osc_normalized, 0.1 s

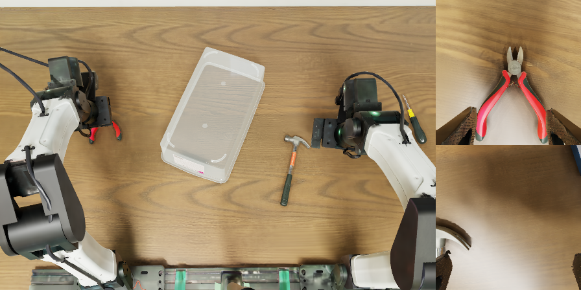R 326 -255 69, 26 -4 -96, -12 -99 1, 92. L 388 329 66, 32 4 -95, 14 -99 0, 52. Camera 26 35 898, 32 -1 -95, -1 -100 0

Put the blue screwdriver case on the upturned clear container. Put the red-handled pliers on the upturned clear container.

[0.029, -0.091, 0.005, 0.000, -0.036, 0.050, -0.99, 0.000, 0.000, 0.000, 0.000, 0.000, 0.000, -0.10]
